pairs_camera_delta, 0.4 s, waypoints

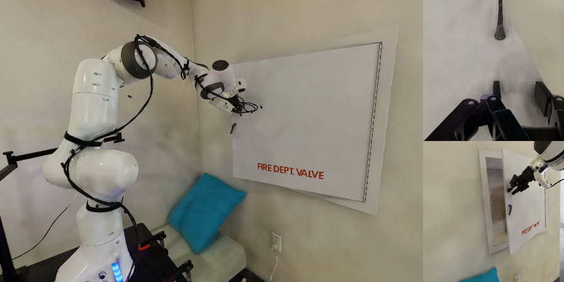R 137 -174 1191, 29 43 85, -75 -45 48, 44. Camera 526, -5 -98 -20

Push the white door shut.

position x=+48 y=+22 z=+28 rotation rx=+1.2 ry=+5.1 rz=+1.9
